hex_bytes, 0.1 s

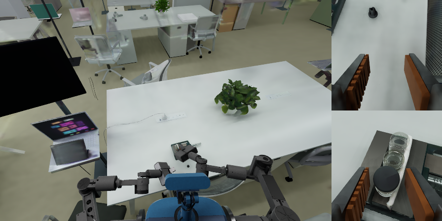R 96 1064 547, -39 70 60, 84 1 55, 27. L 55 1043 367, 62 73 28, 41 0 -91, 27. Camera 1137, 0 75 67, 100 0 0

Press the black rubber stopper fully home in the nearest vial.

8328027D58008008009BB8008008008008008009AC
